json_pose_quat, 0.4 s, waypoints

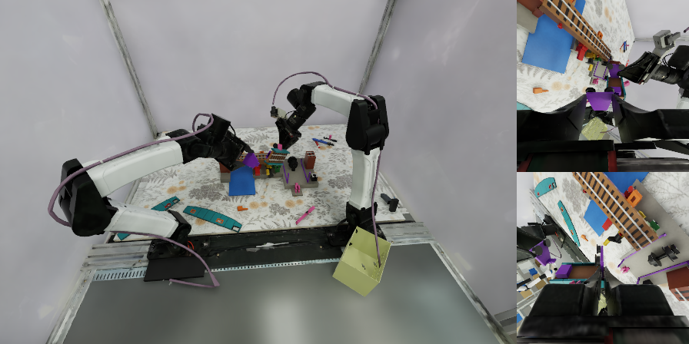R 303 -76 182, -7 62 -78, 56 -63 -54, 5. L 216 69 223, 67 -44 -60, 32 -55 77, 53. Camera -381 67 707, 73 -6 -69, -8 -100 0
{"right": {"position": [0.303, -0.076, 0.182], "rotation": [0.323, -0.899, -0.287, -0.067], "gripper": 0.005}, "left": {"position": [0.216, 0.069, 0.223], "rotation": [0.359, 0.839, 0.307, 0.271], "gripper": 0.053}}

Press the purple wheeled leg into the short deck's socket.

{"right": {"gripper": 0.000}, "left": {"position": [0.230, 0.050, 0.252], "rotation": [0.400, 0.807, 0.316, 0.297], "gripper": 0.013}}
